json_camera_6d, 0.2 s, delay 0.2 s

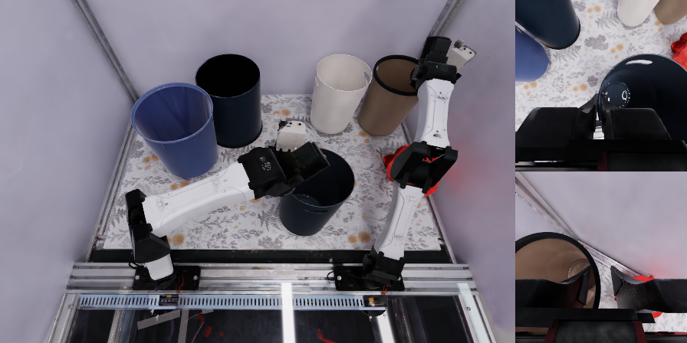R 574 -267 872, 72 -12 69, 52 75 -41, 41. L 70 -8 709, 13 -33 94, 99 13 -9, 5. Camera 858, -2 -51 -86
{"right": {"position": [0.574, -0.267, 0.872], "rotation": [0.467, -0.649, -0.600, 0.516, 0.751, -0.412], "gripper": 0.041}, "left": {"position": [0.070, -0.008, 0.709], "rotation": [0.090, -0.936, -0.342, 0.987, 0.128, -0.092], "gripper": 0.005}}

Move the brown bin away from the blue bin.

{"right": {"position": [0.574, -0.271, 0.864], "rotation": [0.459, -0.642, -0.614, 0.517, 0.755, -0.404], "gripper": 0.042}, "left": {"position": [0.087, -0.015, 0.713], "rotation": [0.043, -0.923, -0.383, 0.981, 0.112, -0.158], "gripper": 0.000}}
